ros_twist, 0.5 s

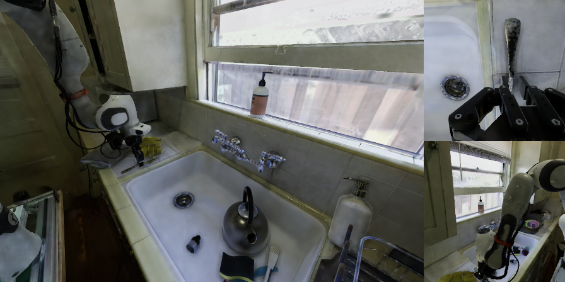R 398 280 16, 3 -4 -100, 2 100 -4, 24. Camera 236 -464 501, 58 67 -46, 76 -65 2

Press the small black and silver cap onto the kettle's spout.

twist: {linear: {x: -0.002, y: 0.003, z: 0.070}, angular: {x: 0.00, y: 0.00, z: 0.00}}
gripper: {position: 0.024}
